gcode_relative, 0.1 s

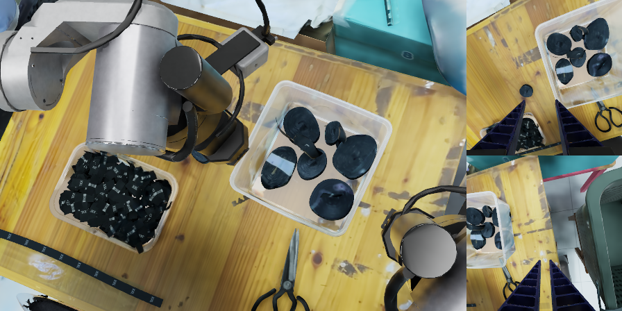R 299 -199 129, 27 8 -96, -18 -98 -13, 15. L 350 78 116, 16 -4 -99, -39 -92 -2, 49. Camera 198 -147 854, 17 26 -95, 35 -92 -19

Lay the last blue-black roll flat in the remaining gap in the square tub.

T1 G91 G1 X0.0 Y0.0 Z0.0 A0.0 B0.0 C0.0 S14.4
T2 G91 G1 X-1.1 Y11.5 Z-8.2 A0.5 B1.0 C-1.5 S50.2
